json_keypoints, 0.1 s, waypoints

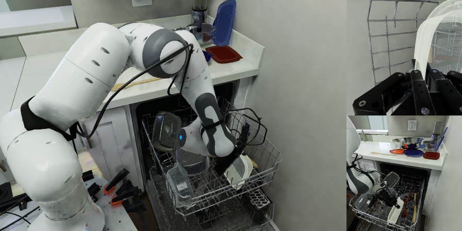R 670 -72 -219, 79 -28 -55, -54 13 -83, 9. Camera 50 -420 547, 45 63 -64, 81 -59 -1
{"arm": {"points": [575.4, -37.9, -153.3, 677.5, -73.6, -207.3, 662.2, -69.8, -231.2]}}

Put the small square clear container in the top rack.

{"arm": {"points": [583.4, -39.9, -168.2, 691.8, -77.7, -213.0, 661.7, -68.8, -258.8]}}
